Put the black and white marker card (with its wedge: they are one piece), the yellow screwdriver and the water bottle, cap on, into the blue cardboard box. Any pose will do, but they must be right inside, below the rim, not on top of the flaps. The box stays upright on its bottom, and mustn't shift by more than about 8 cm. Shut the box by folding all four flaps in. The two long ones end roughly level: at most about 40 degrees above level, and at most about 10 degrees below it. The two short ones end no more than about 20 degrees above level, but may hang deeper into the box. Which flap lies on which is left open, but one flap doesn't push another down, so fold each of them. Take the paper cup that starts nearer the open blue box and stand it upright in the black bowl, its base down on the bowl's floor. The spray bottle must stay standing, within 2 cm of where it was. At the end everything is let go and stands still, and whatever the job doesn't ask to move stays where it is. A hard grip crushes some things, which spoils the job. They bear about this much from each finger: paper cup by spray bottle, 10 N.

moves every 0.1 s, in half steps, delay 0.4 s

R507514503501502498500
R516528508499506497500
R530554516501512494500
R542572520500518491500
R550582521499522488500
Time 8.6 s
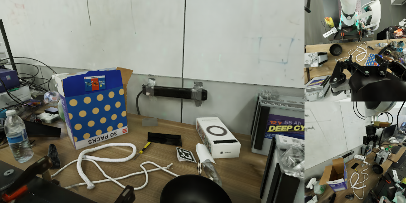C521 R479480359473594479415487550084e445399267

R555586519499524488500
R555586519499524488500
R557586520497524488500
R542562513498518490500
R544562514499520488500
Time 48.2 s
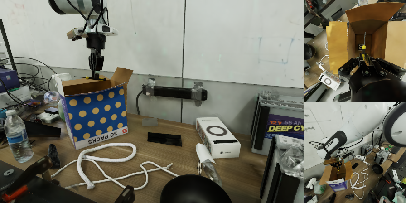C521 R443544435491598481444511582014e449429337

R483492494495506502490
R483492494495504502490
R483492494495504502490
R486494496
R490496498
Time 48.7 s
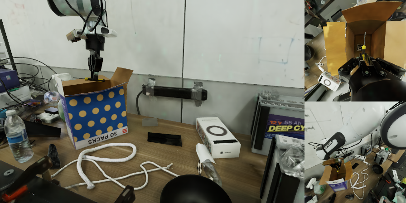C521 R442545436491598481445511582014e449431339

R496500498
hold
R504502500
R504500500
hold
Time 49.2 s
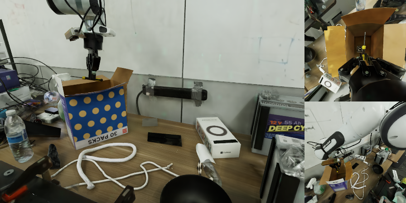C521 R439544435489597479446512583014e448431339

hold
hold
hold
hold
hold
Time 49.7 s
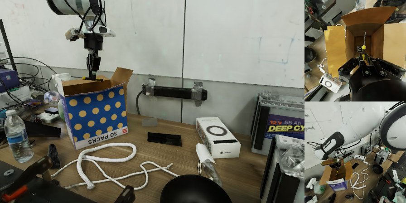C521 R439544435489597479446513583014e448431339

R499516497
R499532497
R497560496
R496586498
R496590503
R498598504
R500598504
R499584506
R501586507
R500588509
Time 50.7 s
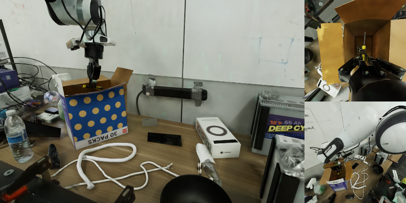C521 R439555434489597477446514583014e448435342

R499578511
R499584513
R498590514506498501490
R499580515506498501490
R499582515506498501490
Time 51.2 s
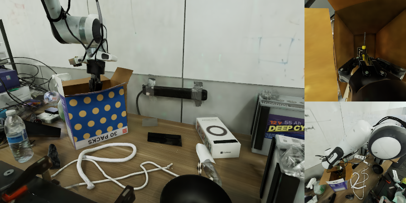C521 R439571433489597476447515583014e448443347

R499576515
R499568515506498501490
R499556515506498501490
R499548517506498501490
R497540516506498501490
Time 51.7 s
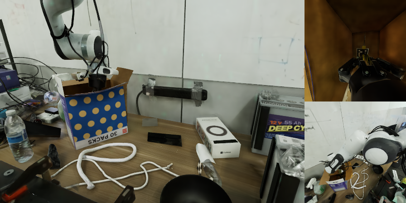C521 R439586433490597477447515584014e447451351

R498534514506498501490
R498530514
R499528513
R499526513
R499526513
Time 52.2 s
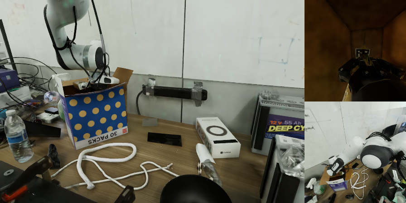C521 R439595433490597477448515584014e447458353

R499524513
R499520513
R499514513
R499510511505498503516
R499506511505498503516
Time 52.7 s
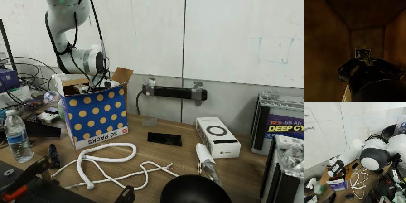C521 R439599433490597477448515584014e447461354

R499506511504498502516
R501506507504498502507
R500506504
R499504502
hold
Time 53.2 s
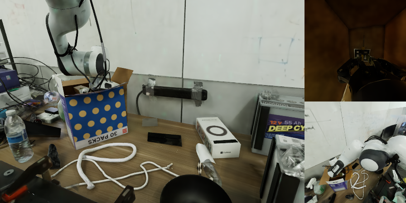C521 R439600434490597478447514584027e447462354

hold
hold
hold
hold
hold
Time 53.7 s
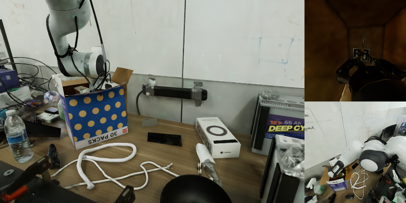C521 R439601435490597479447512584030e447463354

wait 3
R502482496
R503466493
R506440492
R507416486
R505398480
R504388473
R502386468494498499500
R503386466494500499500
R503388466494500499500
R501390465494500499500
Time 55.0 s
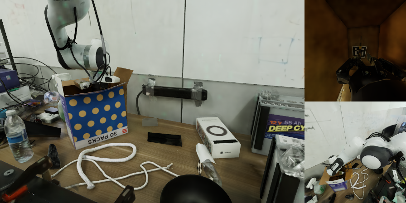C521 R439592438490598481447510584030e447457352

R501374465494500499500
R503358466494500499500
R502344468497488501500
R499336469501474503500
R496338467504462502500
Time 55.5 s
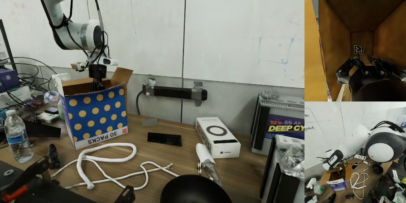C521 R440573438489598481446510584030e447445348

R492344465505454503500
R476368451506450501526
R465390439506448501526
R450426423505450498523
R441454415505452498513
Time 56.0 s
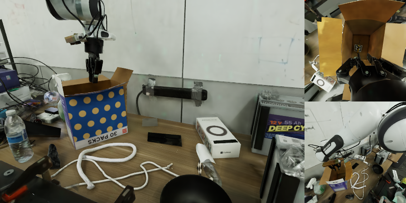C521 R439545439489598483436506577030e447431339

R446472417504460495500
R445488419507464494500
R444496421507466494500
R440500421509466495500
R460500435507474494500
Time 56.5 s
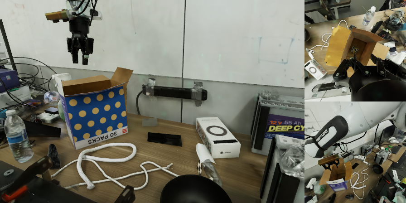C521 R428528432490598486416500554056e446420329

R459498437507474494500
R455498435509472495500
R445498430510468494500
R460498439508474493500
R456496438508474493500
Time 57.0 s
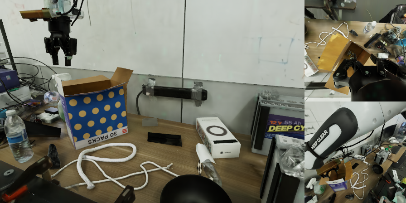C521 R416528423492599487408497538056e443415322

R455496437510472494500
R446498432509468495500
R460498444509474495500
R459500441510474494500
R457500440510472494500
